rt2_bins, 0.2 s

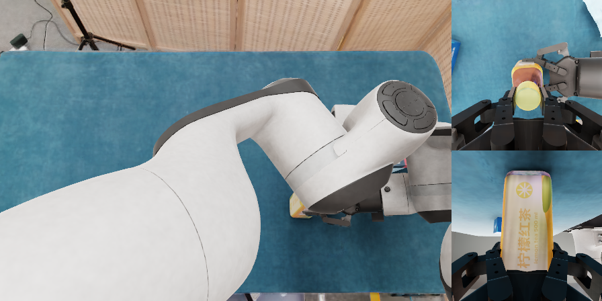R 357 -167 94, -8 91 -42, -100 -9 0, 49. L 356 -167 220, 0 0 -100, 2 -100 0, 29. Camera 157 4 855, 36 5 -93, 13 -99 0

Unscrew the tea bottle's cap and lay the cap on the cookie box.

0 128 128 128 128 128 128 224 128 131 146 128 128 128 255
